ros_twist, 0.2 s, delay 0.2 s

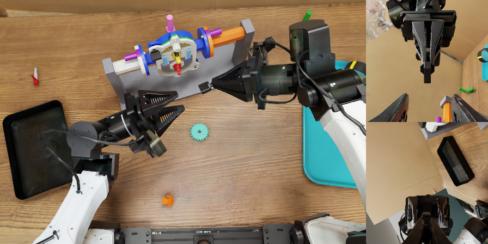R 309 -21 342, 14 93 -35, -38 -28 -88, 7. L 274 67 327, 33 -93 16, -37 -28 -88, 39. Camera 30 42 908, 33 2 -94, -2 -100 -2

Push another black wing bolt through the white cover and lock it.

right_twist: {linear: {x: 0.000, y: -0.005, z: -0.010}, angular: {x: -0.01, y: 0.00, z: -0.01}}
right_gripper: {position: 0.000}
left_twist: {linear: {x: 0.025, y: -0.044, z: 0.016}, angular: {x: 0.00, y: 0.00, z: 0.04}}
left_gripper: {position: 0.039}
